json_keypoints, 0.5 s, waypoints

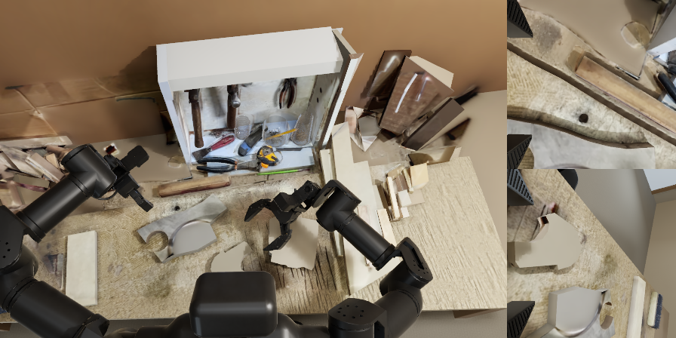R 339 -45 89, -41 70 -58, 86 50 0, 108. L 488 319 104, 11 -12 -99, -77 -64 -1, 108. Camera -30 -35 1223, 48 -2 -88, -2 -100 1
{"right": {"points": [388.9, -130.0, 158.5, 284.1, -77.7, 89.5, 394.5, -13.2, 89.1]}, "left": {"points": [474.4, 333.7, 222.1, 438.5, 278.4, 103.2, 537.2, 359.5, 104.3]}}

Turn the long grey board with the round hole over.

{"right": {"points": [389.0, -129.9, 158.1, 284.2, -77.4, 89.2, 394.3, -13.1, 88.8]}, "left": {"points": [490.4, 150.4, 181.5, 454.7, 95.0, 62.7, 552.3, 177.3, 63.5]}}
